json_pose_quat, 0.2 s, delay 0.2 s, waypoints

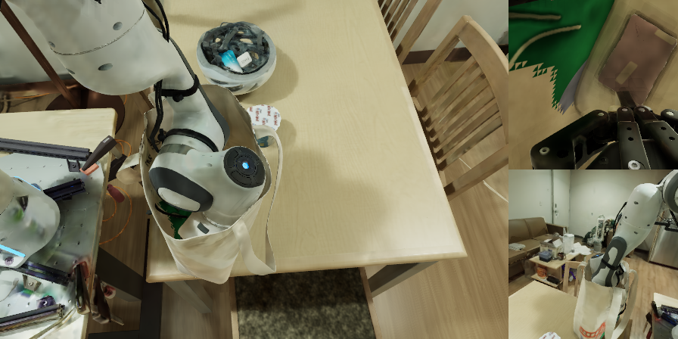R 372 -50 47, -30 -4 -95, 95 9 -31, 0. Camera 479 -295 852, 2 47 -88, 100 -6 -1
{"arm": {"position": [0.372, -0.050, 0.047], "rotation": [0.100, -0.664, -0.731, 0.120], "gripper": 0.000}}

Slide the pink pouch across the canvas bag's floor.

{"arm": {"position": [0.369, -0.072, 0.026], "rotation": [0.069, -0.664, -0.727, 0.162]}}
